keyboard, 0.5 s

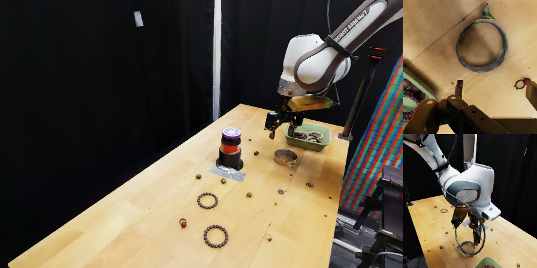R 297 396 670, -3 100 -1, -96 -3 -29, 78. Camera 484, 0 50 87, 100 1 0

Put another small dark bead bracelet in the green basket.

> a43 f5 s36 x1
